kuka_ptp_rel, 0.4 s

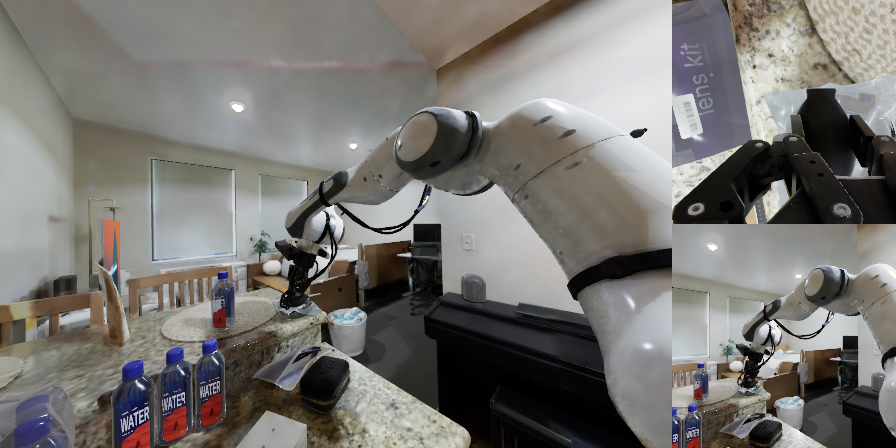R joints -23 32 15 -89 10 134 84, 754 -95 202, 29 21 -94, 95 -21 24, 38. Camera 112 325 445, 70 -71 1, -71 -70 -2

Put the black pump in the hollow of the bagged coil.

PTP_REL {A1 0.59, A2 5.65, A3 -0.59, A4 6.65, A5 -0.65, A6 -1.32, A7 0.13}
GRIP(0.1)
